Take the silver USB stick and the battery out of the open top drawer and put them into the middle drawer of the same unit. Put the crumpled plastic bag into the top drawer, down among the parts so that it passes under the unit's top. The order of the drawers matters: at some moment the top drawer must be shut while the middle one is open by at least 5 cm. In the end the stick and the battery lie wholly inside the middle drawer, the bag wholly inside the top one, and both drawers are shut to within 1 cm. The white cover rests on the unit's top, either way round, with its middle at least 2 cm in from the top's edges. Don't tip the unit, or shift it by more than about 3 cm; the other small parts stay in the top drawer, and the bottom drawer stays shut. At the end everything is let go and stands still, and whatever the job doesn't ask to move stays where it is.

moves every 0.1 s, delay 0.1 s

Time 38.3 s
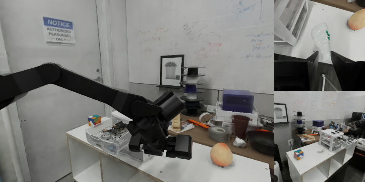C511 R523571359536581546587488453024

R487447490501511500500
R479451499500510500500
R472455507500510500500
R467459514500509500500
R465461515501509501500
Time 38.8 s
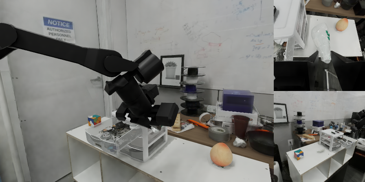C511 R514549359543581539578488439024

R479476508501505500500
R493493502
R501501498
hold
hold
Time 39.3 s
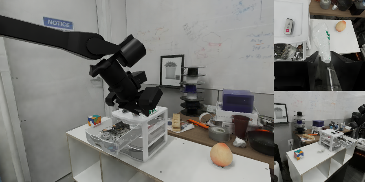C511 R507541362546581537574488434024

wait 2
R497500502
R487503508499501500500
R473508513
R461511517500502501500
R455514517
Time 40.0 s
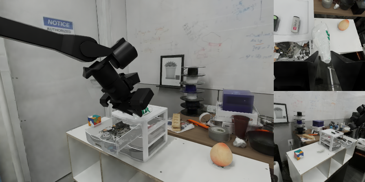C511 R500543365546581536574488434024

R453515514
R456515509500502499500
R464513504
R477508502
R492502501
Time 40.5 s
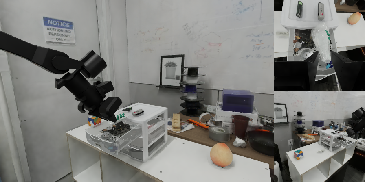C511 R479549371547581535572488432024

hold
hold
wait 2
R500505501500500500490
R502512501
R502515501
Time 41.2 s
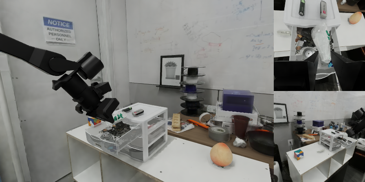C511 R478550371547581536572487432023

R501513501500500500478
R501513501500500500478
R501515502500500501479
R501516502
R501515502
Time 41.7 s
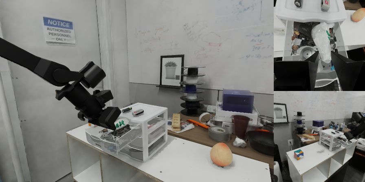C511 R479557372547581535572488432022

R501512502
R501511502
R501510501
R501509501
R500506500
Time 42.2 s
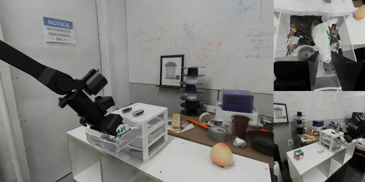C511 R479563372547581535572488432022

R500503500500500500514
R499502500500500500511
R500501500500500500510
hold
hold
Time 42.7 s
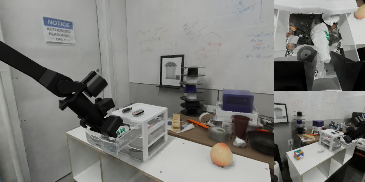C511 R479564373547581535572488432030

hold
hold
hold
R493488495
R487475490
R477466483
